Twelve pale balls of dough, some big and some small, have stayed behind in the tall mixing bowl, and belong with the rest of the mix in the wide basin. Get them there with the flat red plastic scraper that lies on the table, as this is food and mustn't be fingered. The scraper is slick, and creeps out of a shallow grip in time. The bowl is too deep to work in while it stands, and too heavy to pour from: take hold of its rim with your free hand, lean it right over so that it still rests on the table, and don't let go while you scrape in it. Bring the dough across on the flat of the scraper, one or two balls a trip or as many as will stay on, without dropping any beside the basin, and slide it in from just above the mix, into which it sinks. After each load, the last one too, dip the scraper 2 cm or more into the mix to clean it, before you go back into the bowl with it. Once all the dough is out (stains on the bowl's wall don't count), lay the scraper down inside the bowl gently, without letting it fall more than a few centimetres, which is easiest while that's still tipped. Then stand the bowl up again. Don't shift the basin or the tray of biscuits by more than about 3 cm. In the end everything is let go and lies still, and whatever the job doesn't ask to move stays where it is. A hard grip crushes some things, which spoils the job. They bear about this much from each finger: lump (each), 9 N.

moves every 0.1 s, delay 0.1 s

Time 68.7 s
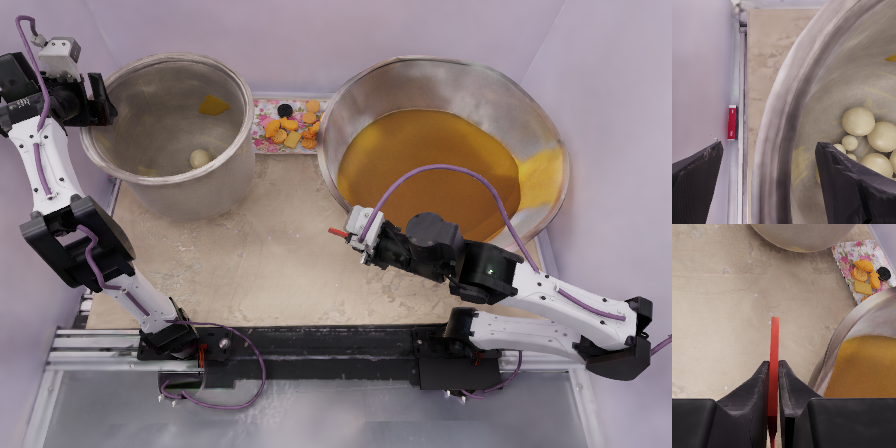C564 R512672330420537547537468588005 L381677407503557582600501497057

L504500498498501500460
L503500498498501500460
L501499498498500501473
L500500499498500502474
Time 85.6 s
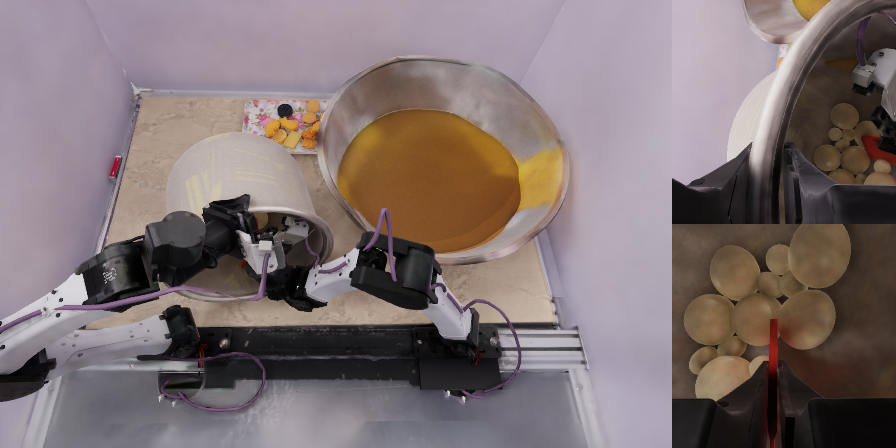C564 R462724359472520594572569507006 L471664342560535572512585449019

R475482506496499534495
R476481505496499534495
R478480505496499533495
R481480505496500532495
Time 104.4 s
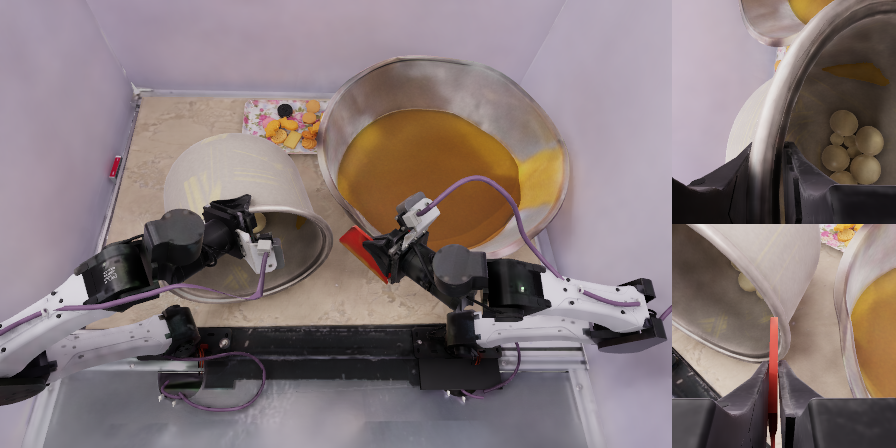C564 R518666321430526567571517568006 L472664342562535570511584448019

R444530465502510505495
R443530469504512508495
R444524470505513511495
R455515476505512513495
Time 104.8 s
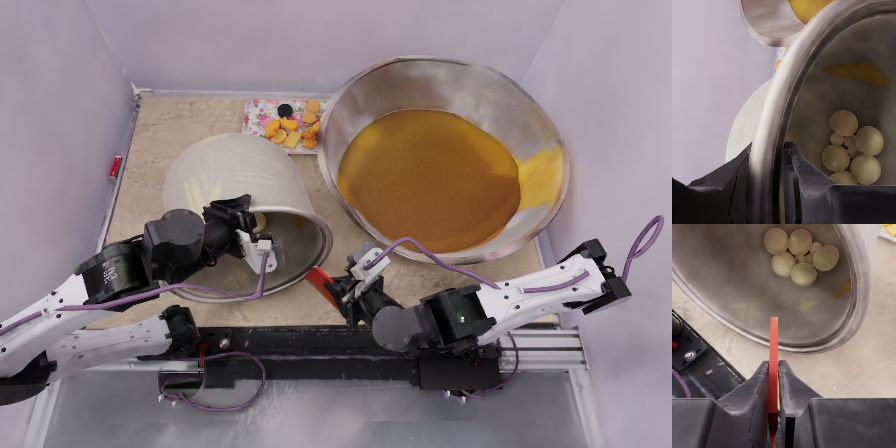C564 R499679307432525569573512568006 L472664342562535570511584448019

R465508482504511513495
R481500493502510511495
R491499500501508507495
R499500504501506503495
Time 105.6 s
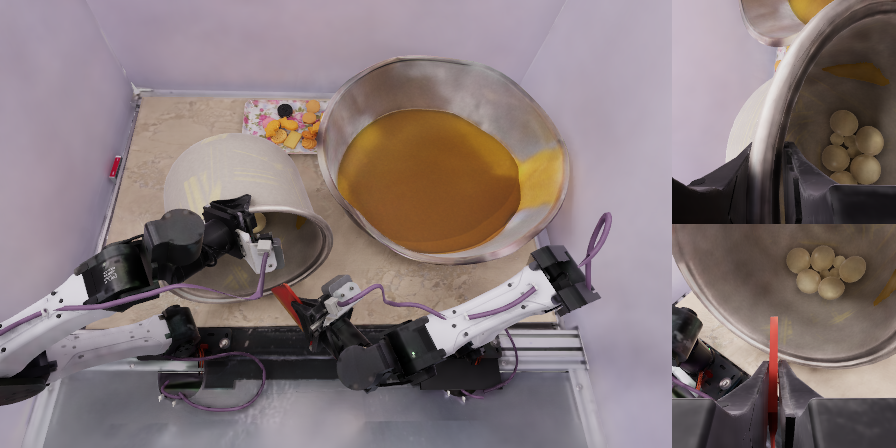C564 R490679303435513575575523562006 L472664342562535570511584448019

R501508501502502496495
R501507501502501497495
R501504500
R501502500
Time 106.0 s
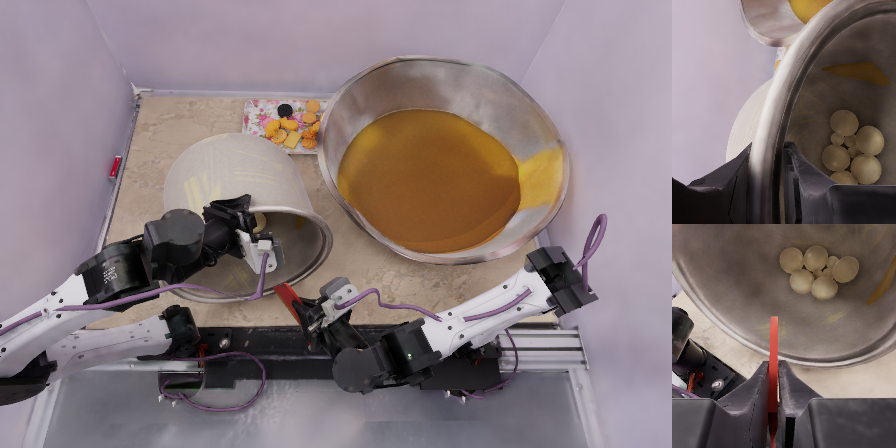C564 R490681303437514576577519561006 L472664342562535570511585448019

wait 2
R496508503498500498495
R493515506497501496495
R487526513495502494495
R483532519492503493495
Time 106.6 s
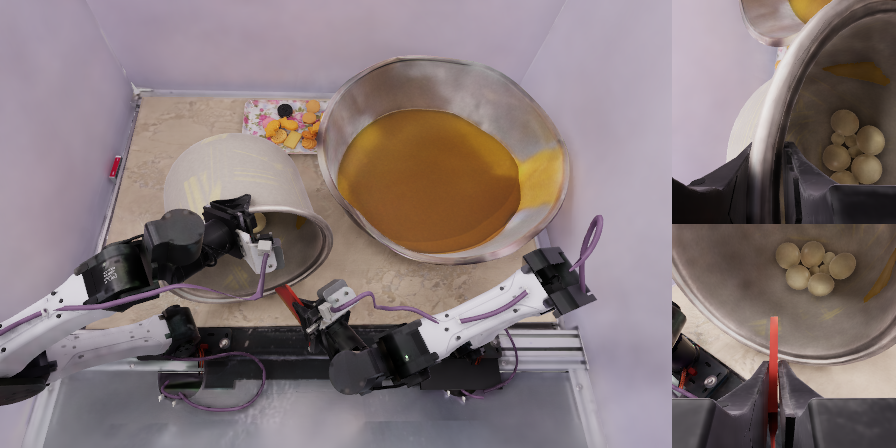C564 R490685304438517577578515560006 L472664342562535570511585448019

R480532525491504494495
R479528526491504495495
R478523527492504496495
R478520529493504496495
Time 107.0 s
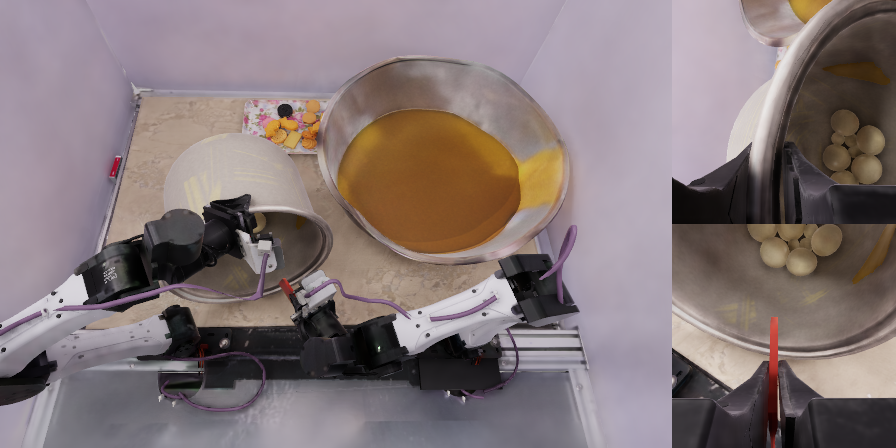C564 R486699313446527580584506554006 L472664342562535570511585448019

R478516532494504495495
R479513535496504495495
R479508538499504494495
R481506540501504492495
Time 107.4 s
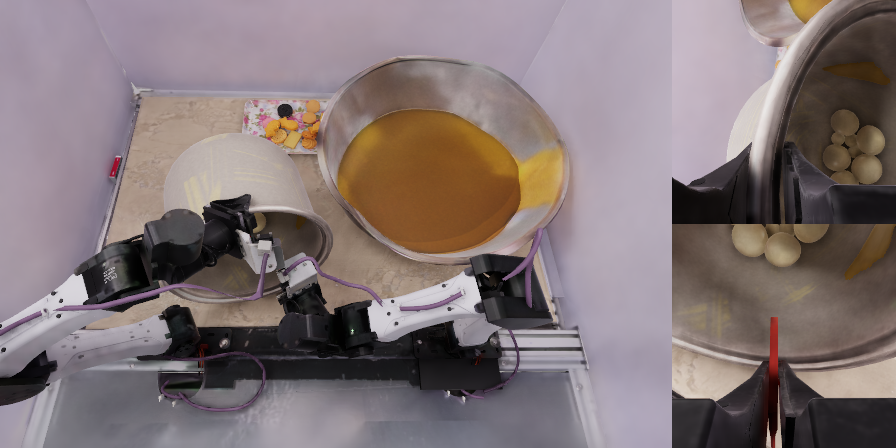C564 R483707324455535583588498548006 L472664342562535570511585448019

R481500543504503491495
R482495546507503490495
R484492548510503489495
R486491549512504488495
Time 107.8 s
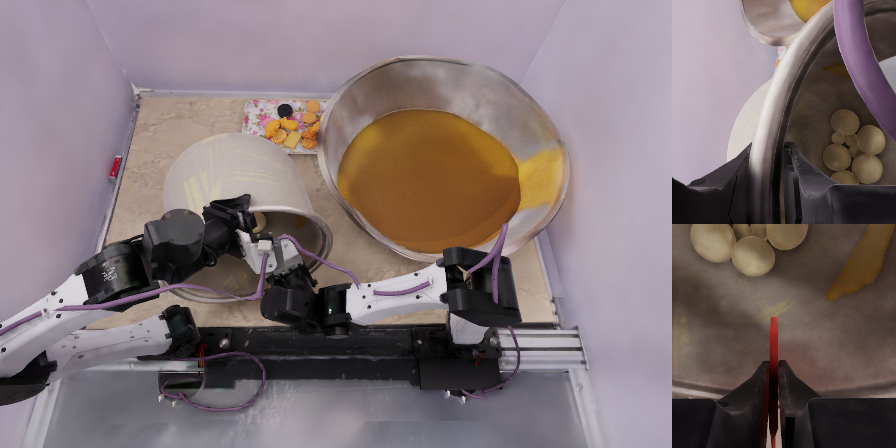C564 R480711337465536587589483543005 L471664342561535571511585448019

R487491550514505487495
R489489553515507487495
R490488552514505489495
R493488551512504491495
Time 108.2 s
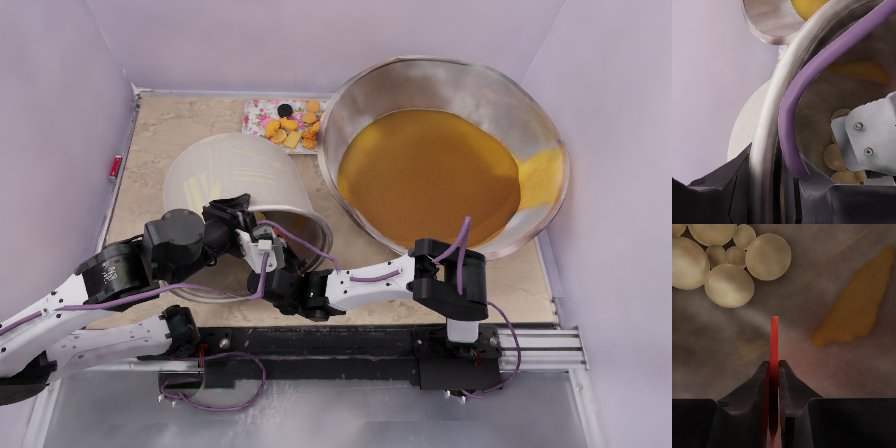C564 R476712349472530591586466538006 L471664342561535571511585448019

R495488546510502495495
R495489543508500498495 L501501499
R492492537507499501495 L502502499
R488495532506497504495 L502502499
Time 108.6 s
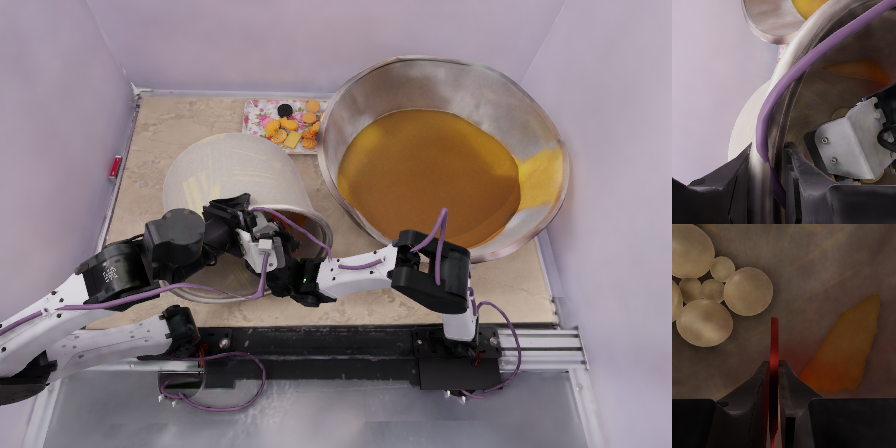C564 R474711360473524593585460534006 L471664343561535571511585448019

R489496524504498504495 L501502500
R492495517502498503495
R496493513501499503495
R497493512 L502502499
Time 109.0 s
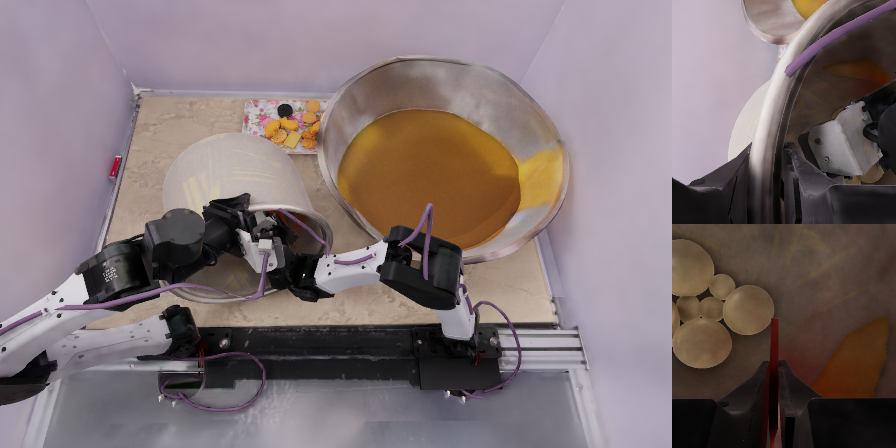C564 R472712362471521593584459536006 L471664343561535571511585448019

R497493512501500503495 L502502499
R497493511501501503495 L502502499
R498494510501501503495 L502502499
R498495507 L502501499
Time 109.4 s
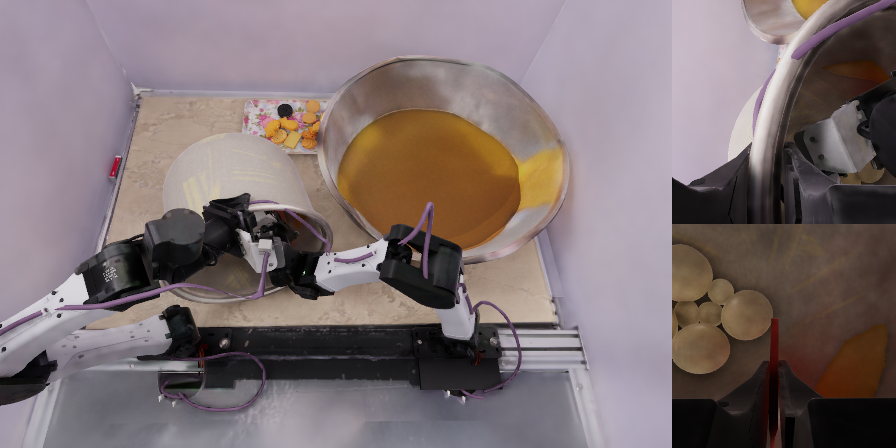C564 R472711365471520593585460535006 L471664343561535571511585448019

R498496503 L502501499
R498497501 L501501499
R499498500
R499498499
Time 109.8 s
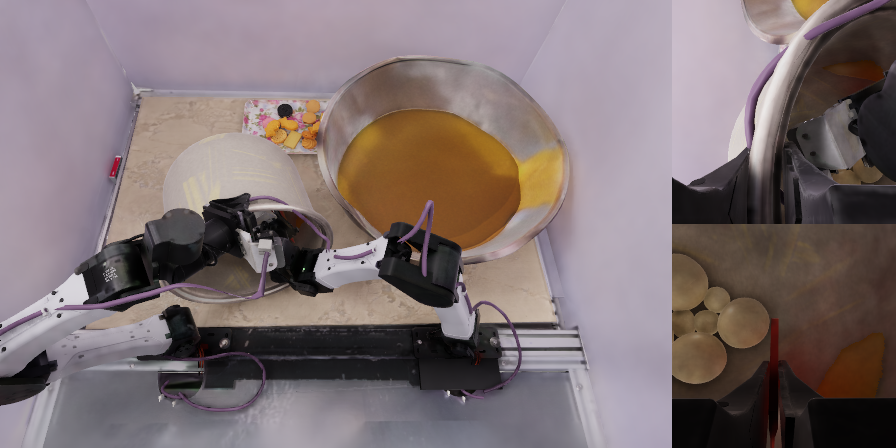C564 R472711366471520594585461535006 L471664343561535571511585448019

R499498498 L501502500
R499498499 L501502500
R499498499
R499498499 L501501499
L501501499
L501501500
hold
R498502500499500505495
R497505500497500510495
R495508500496501514495
R495511499494501517495
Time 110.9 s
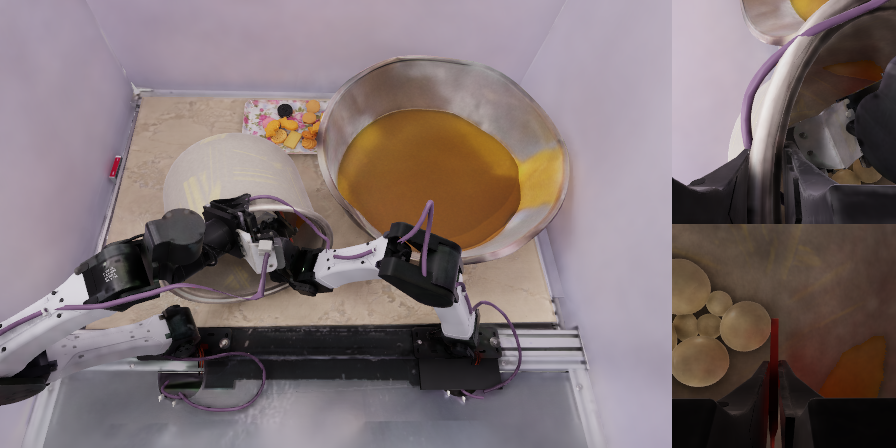C564 R471710366471519594588466534006 L471664342561536571510585448019

R495515497493501518495
R496517495493502518495
R496517493493502518495
R496519491492502519495
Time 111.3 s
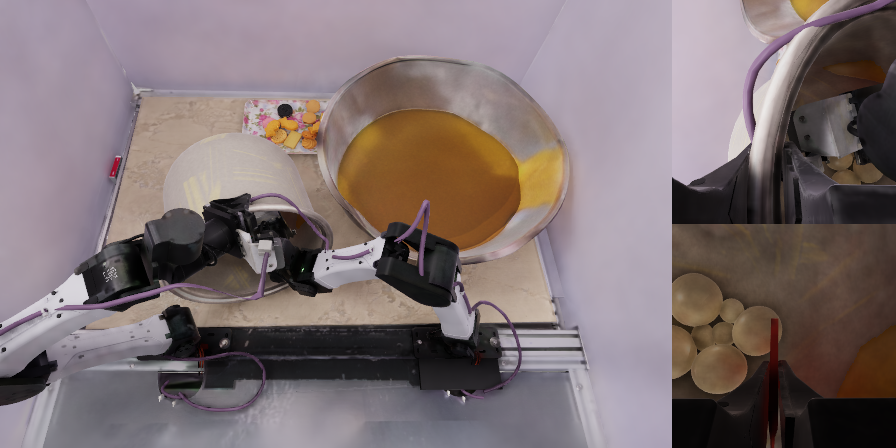C564 R470711366471518594592479533005 L471664342561536571510585448019

R495519490492501519495
R494518489492501520495
R493518489492501520495
R491518488492501520495
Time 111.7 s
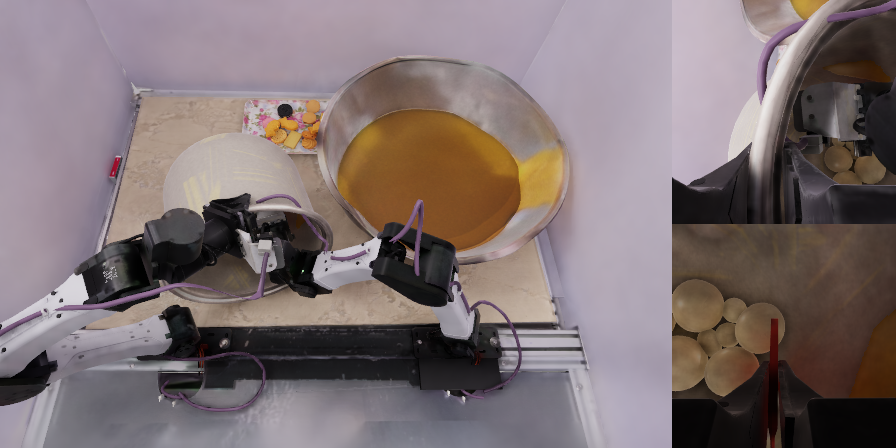C564 R470713366473518595596496528005 L471664342561536571510585448019

R490517487492501521495
R489515486493500521495
R488512486493500522495
R488510486493500522495
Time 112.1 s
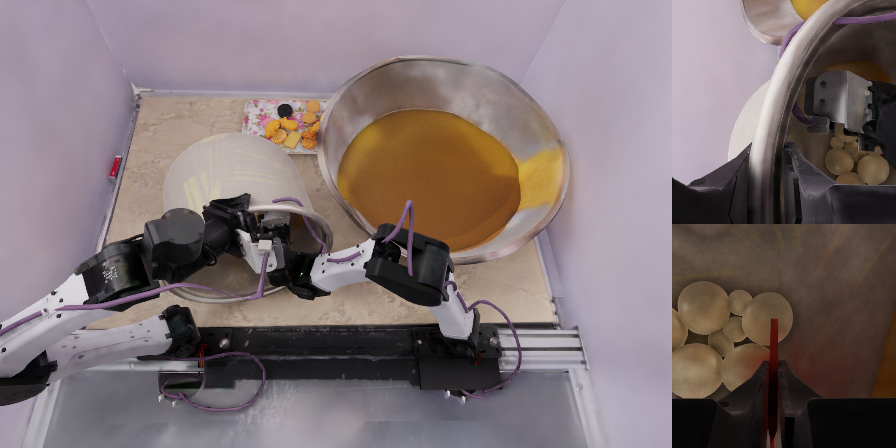C564 R468717365474519595596514524005 L471664342561536571510585448019

R486509486493499523495
R484508486493498524495
R483508486493498524495
R483508486493498524495
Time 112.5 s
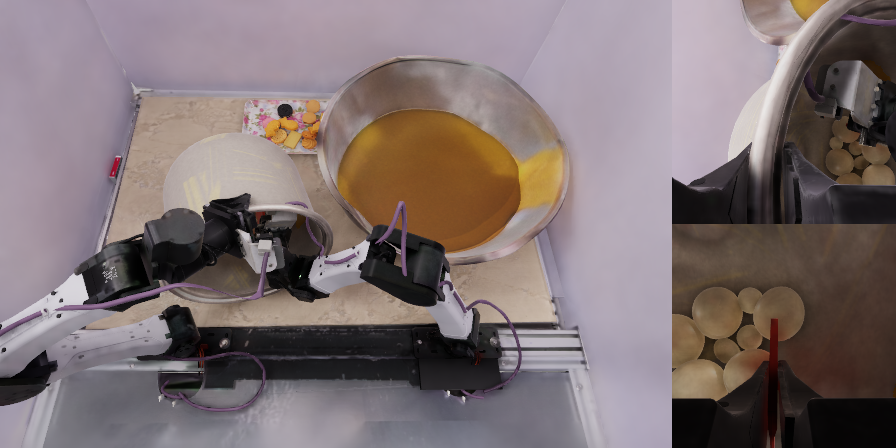C564 R466719364474518595592533520005 L471664342561536571510585448019

R483507487493498524495
R481505486493498525495
R480503486493498525495
R479501485493497525495
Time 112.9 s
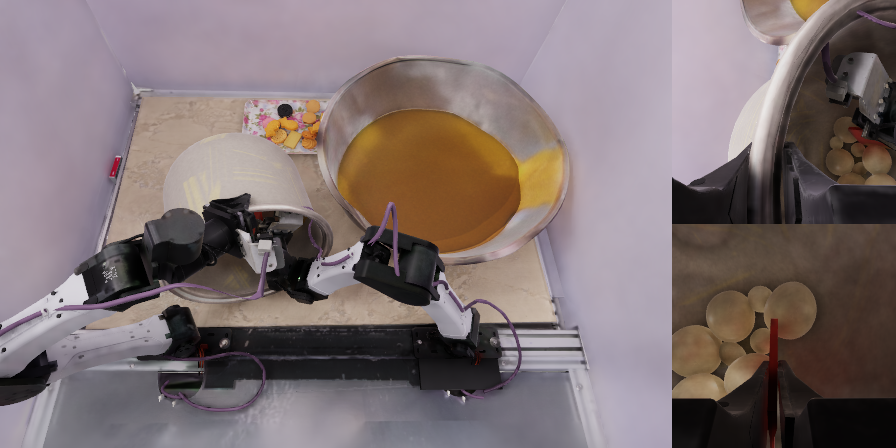C564 R465721364474517595586549515005 L471664342561536571510585448019

R478498485493497526495
R476495486493496527495
R476493487493496527495
R474490487493496528495
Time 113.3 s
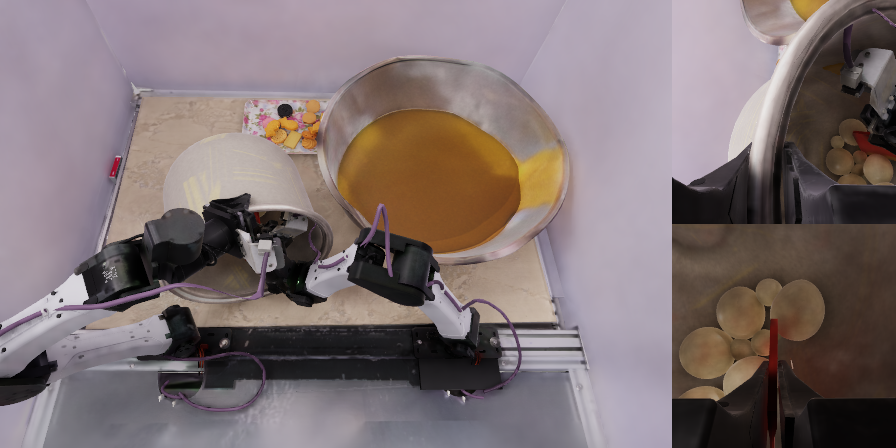C564 R463723363473518595576564510005 L471664342561536571510585448019

R472488487493496529495
R471486486494495530495
R471485486494495530495
R471483486494495530495
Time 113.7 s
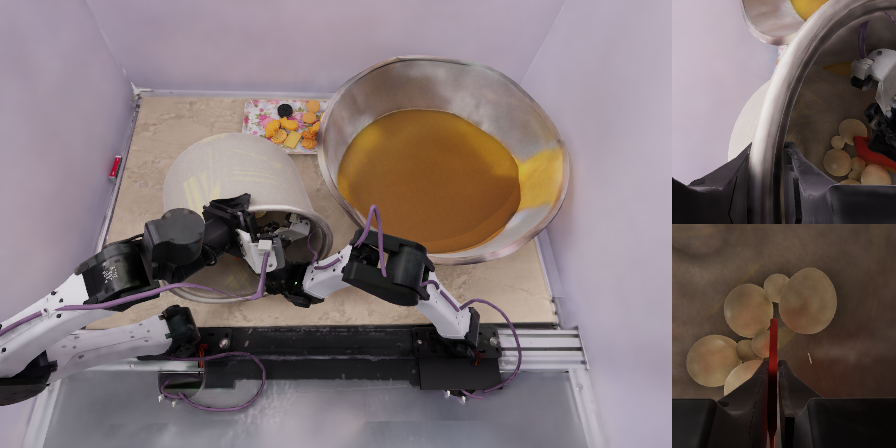C564 R460723363472517595564577505005 L471664342561536571510585448019

R472482487495495530495
R473482488495495530495
R475482489495496530495
R475480490495496531495
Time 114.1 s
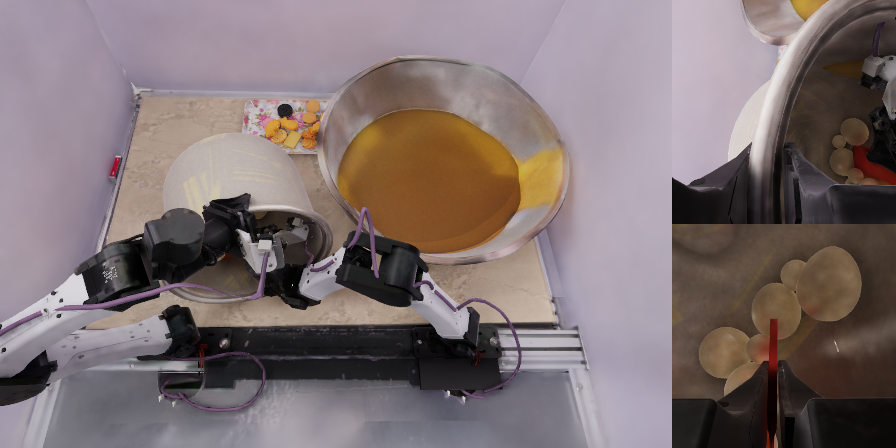C564 R456724362470515594548588501005 L471664342561536571510585448019

R474477490496496532495
R473476490497496534495
R473475490498495535495
R473474489499495536495
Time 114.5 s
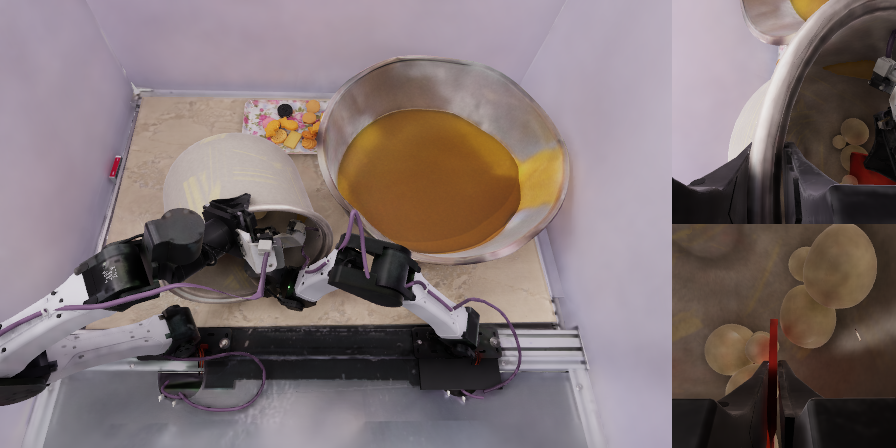C564 R452723363468511594530595498005 L471664342561536571510585448019

R473470489499495537495
R472467489499495538495
R473463488499496538495
R474460488500496538495
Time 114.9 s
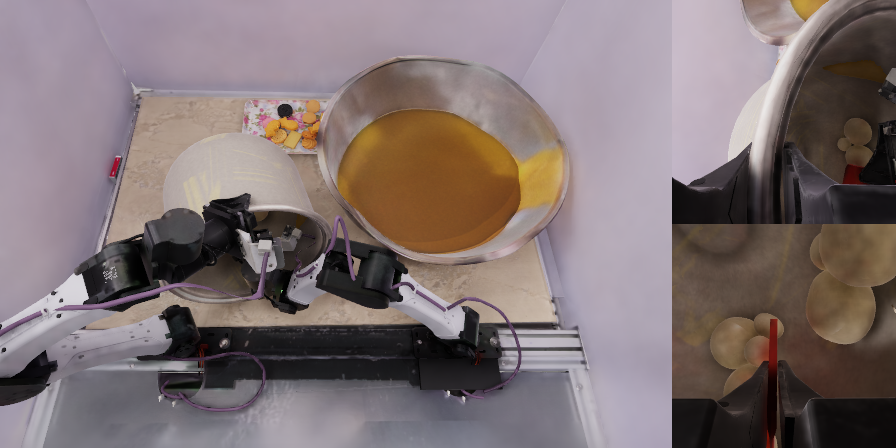C564 R447722363467505594509600498005 L471664342561536571510585448019

R475456487501497533495
R475453485502497529495
R480459483503495516495
R487469482504494504495
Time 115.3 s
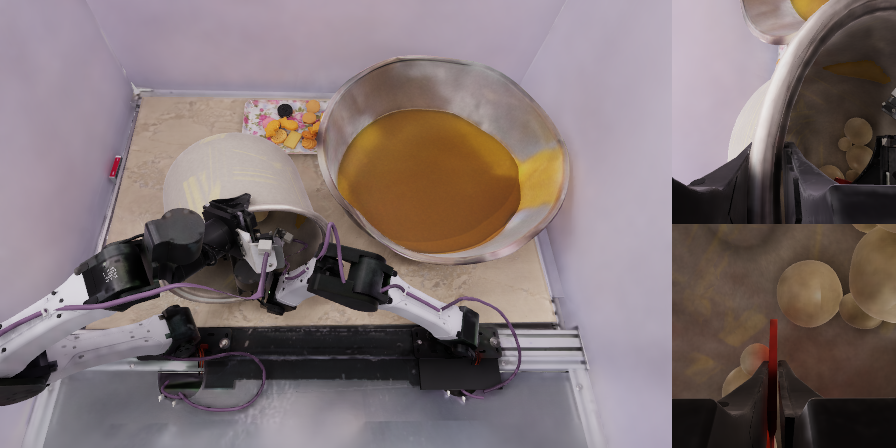C564 R441713363470495595483599500005 L471664343561536571511585448019

R491480482504493496495
R491481481504493493495
R491481482504493494495
R491482482503492495495
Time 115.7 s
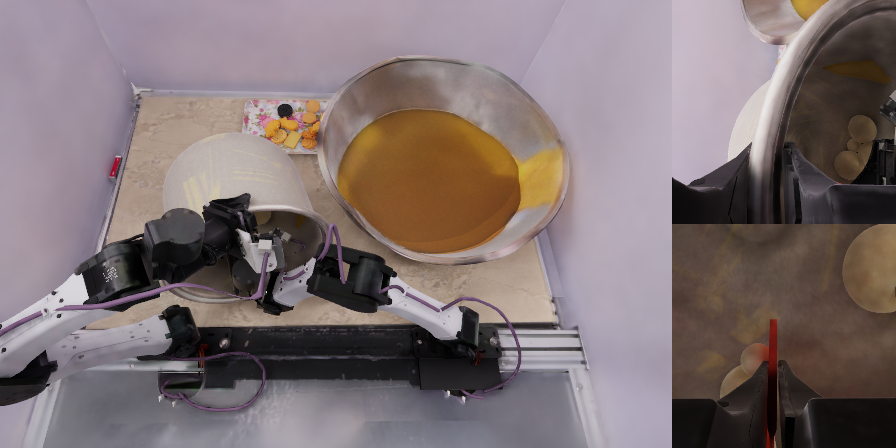C564 R441713362470494595486599501006 L471664343561536571511585448019

R491483482502492497495
R491483482502492498495
R491483482502492499495
R491483482502492499495
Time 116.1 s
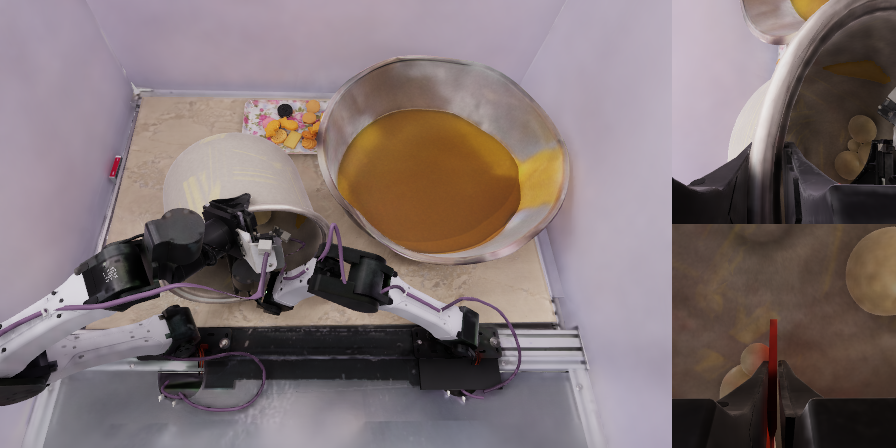C564 R441713362470495595489599502006 L471664343561536571511585448019

R491483484502492500495
R492484487501493502495
R493487492501494503495
R493491493501495504495
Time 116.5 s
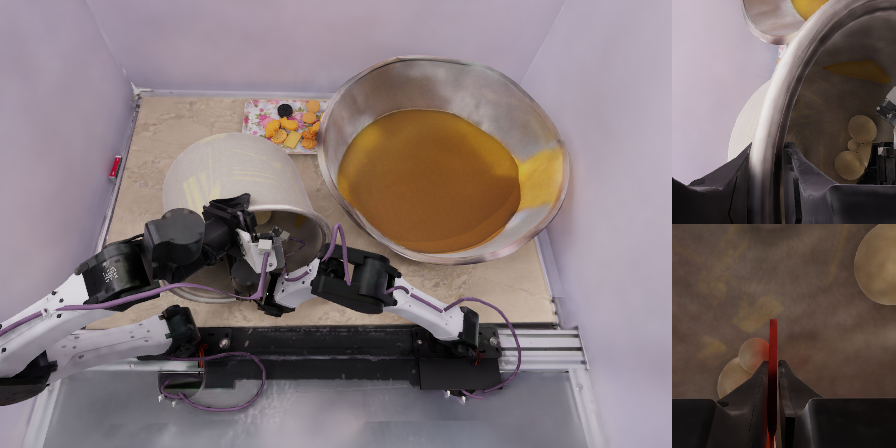C564 R440710360467495594493600502006 L471664343561535571511585448019

R493493493501496504495
R494493494501496504495
R494493494501496504495
R495494495501497504495
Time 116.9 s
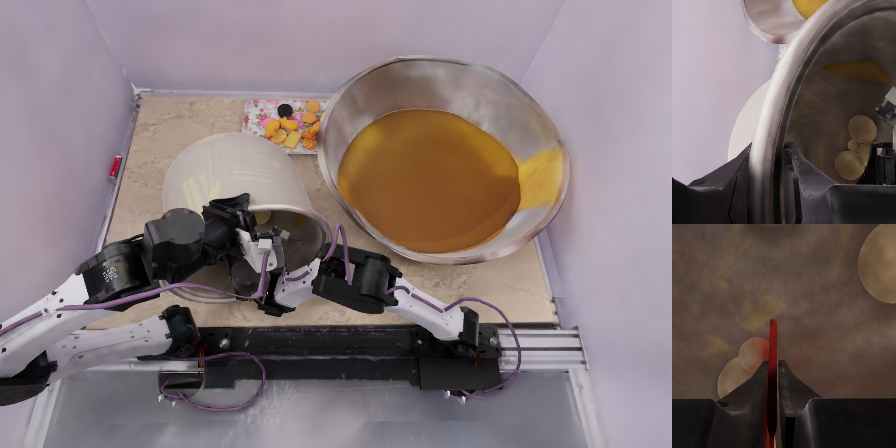C564 R440710360466495594492600502006 L471664343560535571511585448019

R495494495501497503495
R496495495501497503495
R496496496500498502495
R496497496
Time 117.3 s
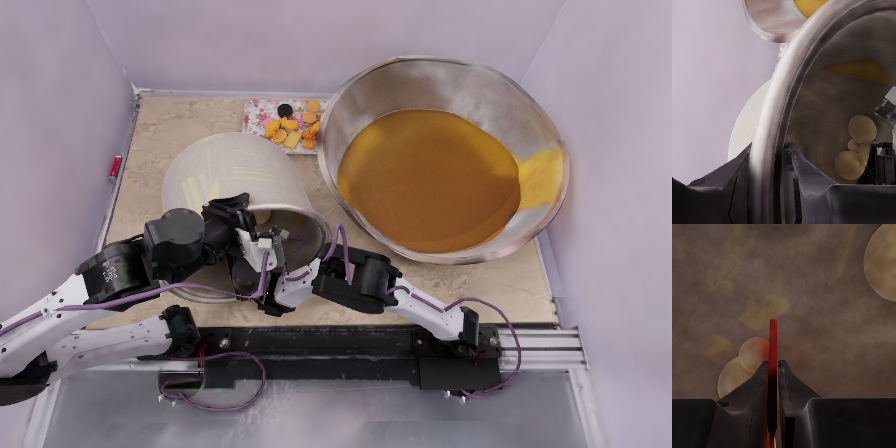C564 R440709359465494594490599503006 L471664343560535572512585449019

R497498497
R497499497
R497499497
R497499497
R497499498
R497499498
R497499498
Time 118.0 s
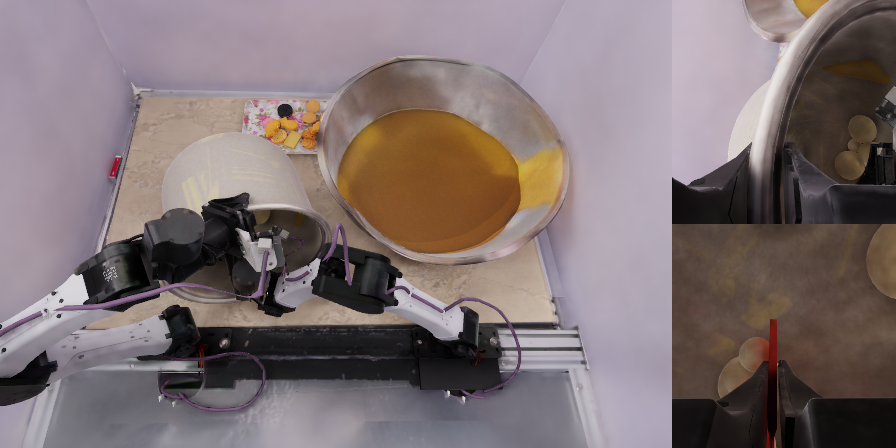C564 R440709359465494593490599503006 L471664343560535572512585449019

R497499498
R498499498
R498499499
R498500499
hold
L502500499
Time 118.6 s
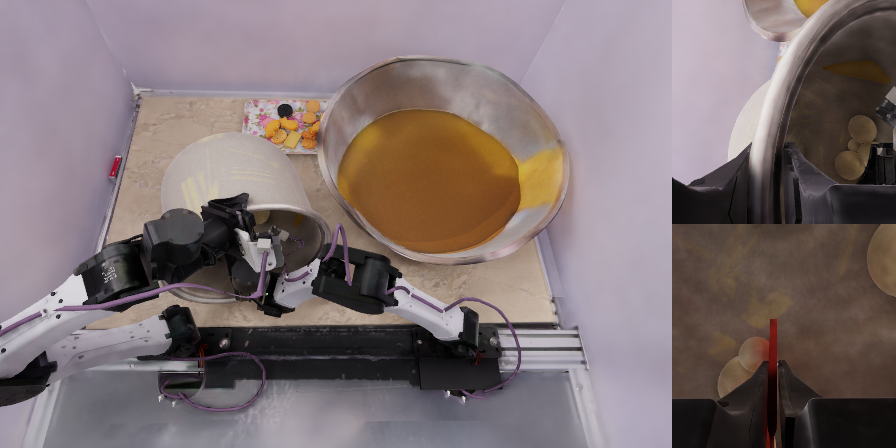C564 R439709359465494593489599502006 L470664343560535572512585449019

L502500499
hold
R501500498499499500495
R503501497497499501495
R508502494493499502495
R512502491490499502495
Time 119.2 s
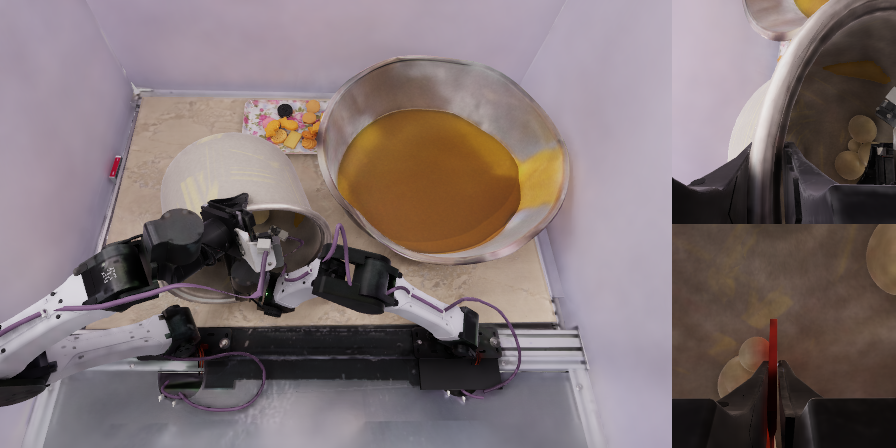C564 R439709359464495593488599500006 L470664343560535572512585449019

R518502488489499498495
R523503488490500493495
R527507493494502488495
R532513502498506483495
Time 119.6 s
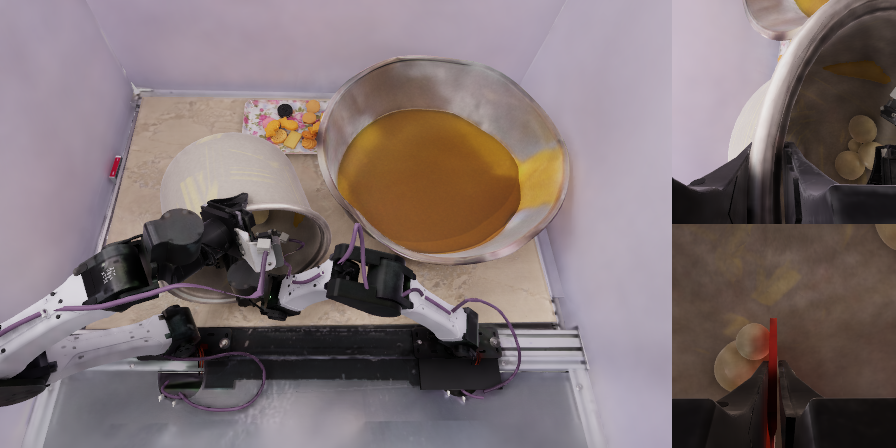C564 R440703351456502590487599491006 L470664343560535572512585449019

R532520510504508481495
R533524515508510480495
R531526521513512483495
R530526524516514488495
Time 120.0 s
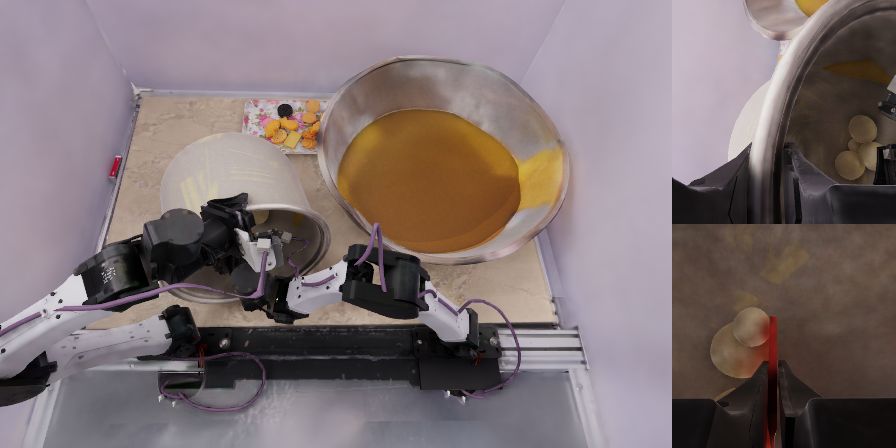C564 R441700347452502588494600495006 L470664343560535572512585449019

R528527526515515495495
R527533528512515501495
R526534528507515504495
R525532529502514505495
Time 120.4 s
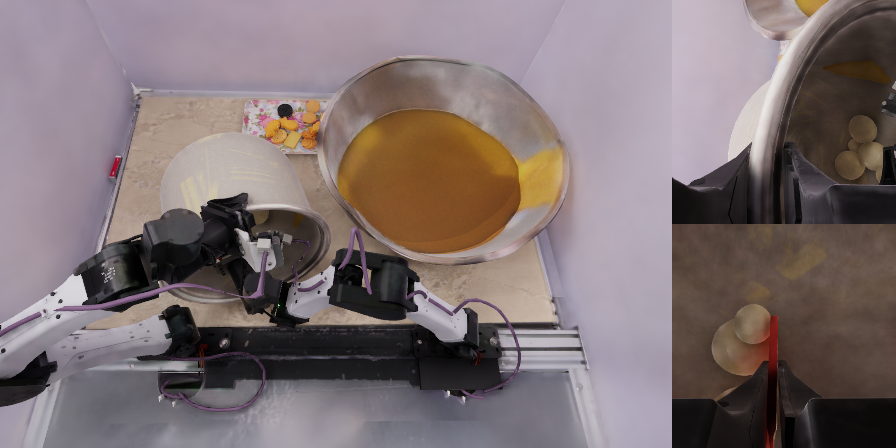C564 R441701346452487587489599508005 L470664343560535572512585449019

R525528530497515501495
R525527530493515497495
R525526530490515492495
R526526529487515489495
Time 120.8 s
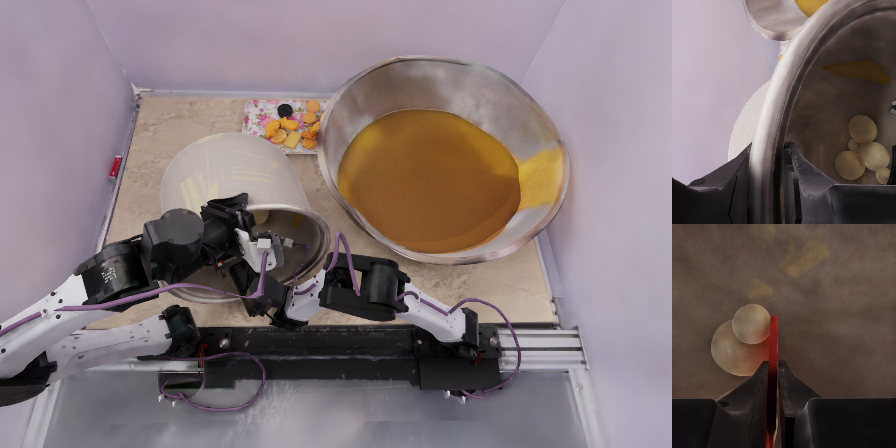C564 R441702346452486586483598507005 L470664343560535572512585449019

R526526529489515488495
R526526528492515488495
R526529528495515490495
R527529528497515491495
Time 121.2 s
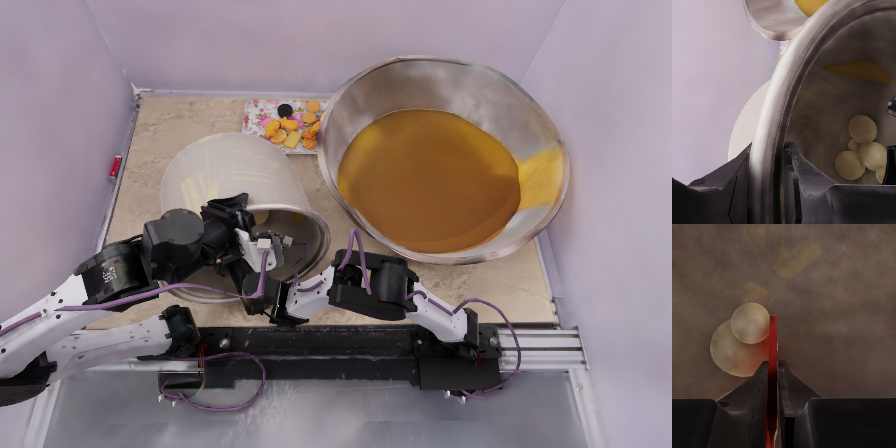C564 R441701346452493587486599500006 L470664343560535572512585449019

R527528527497515490495
R527528528498515490495
R526527527498515490495
R525523526498514492495
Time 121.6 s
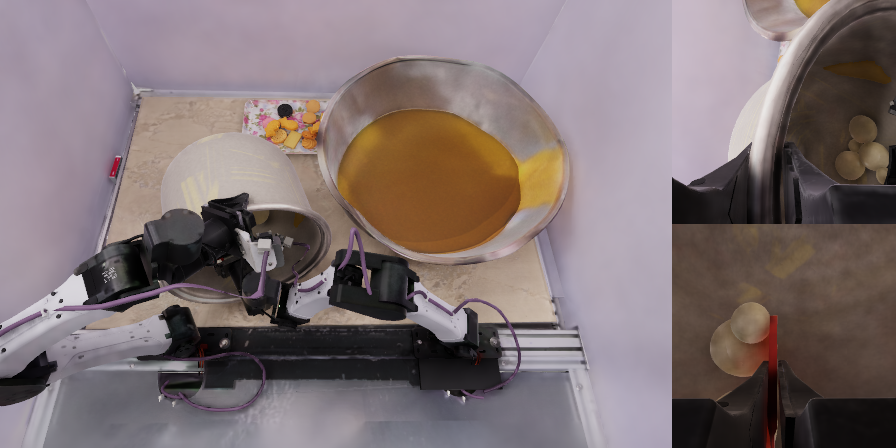C564 R442704346452496588490599499005 L471664343560535572511585449019

R522514523499513495495
R520507522499513498495 L497499500
R516501519500512500495 L496499500
R512499513500509501495 L495499501
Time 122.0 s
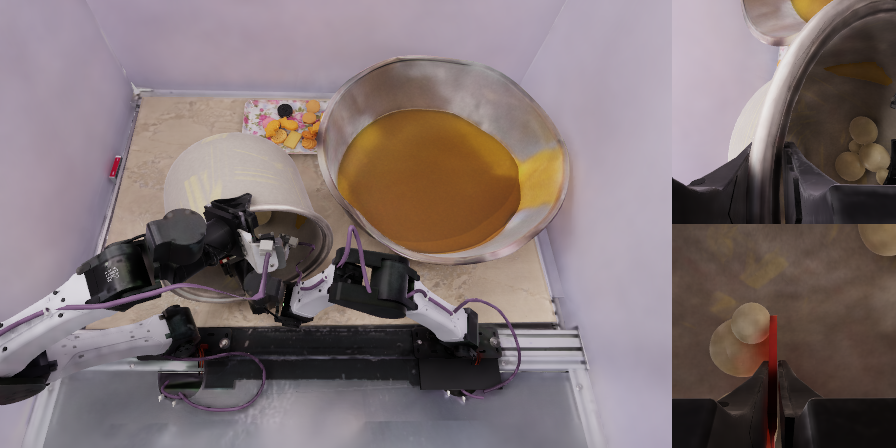C564 R445708350457499590495600499005 L472664343561535571510585449019

R508499506500506501495 L496499501
R504498502500504502495 L496500501
R502498501 L497500501
R500498499 L497500501
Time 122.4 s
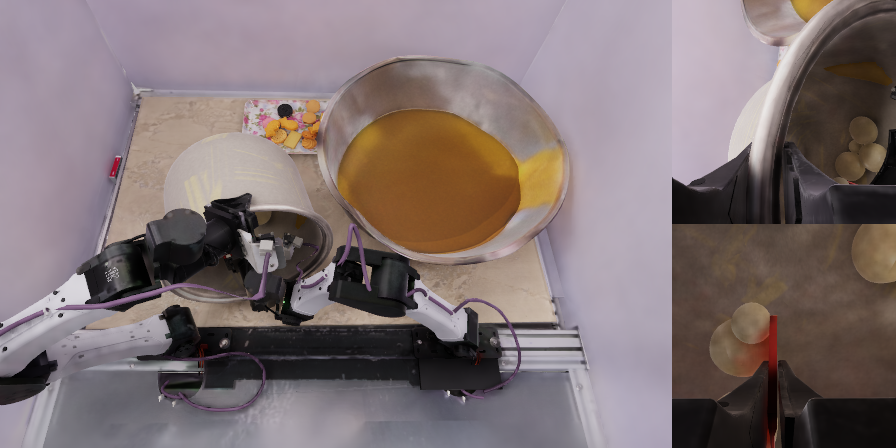C564 R448708352462499593495600499005 L472664343561535571510585449019

R498499498 L497500501
R497500498 L497500501
R497500497 L497500500
R497501498 L497500500
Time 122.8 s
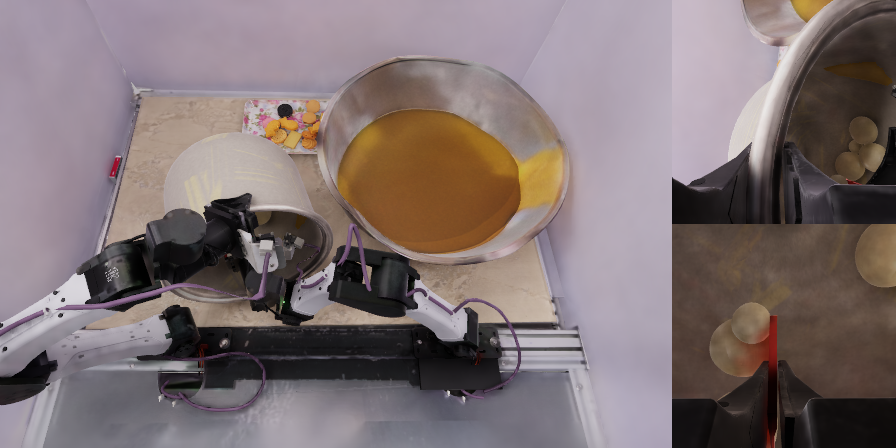C564 R448707352463498593493600499005 L472664343561535571510585449019

R497501498 L498500500
R498502500 L498500500
R498502500
R498502500 L498500500
R498501499 L497500501
R501499496 L497500501
R503497493501500500495 L498500500
R508493487502500501495
R513490480503500501495
